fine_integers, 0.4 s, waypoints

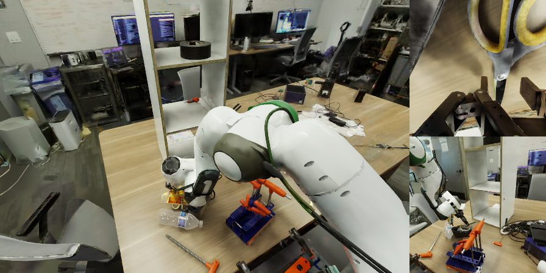R 661 183 27, 35 -20 -91, 50 87 0, 40. Camera 28 368 832, 73 -36 -59, -44 -90 0
66052,18269,2725,7042,26399,-1473,4016

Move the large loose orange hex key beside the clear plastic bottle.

64169,18659,11623,6330,26814,-1424,3994
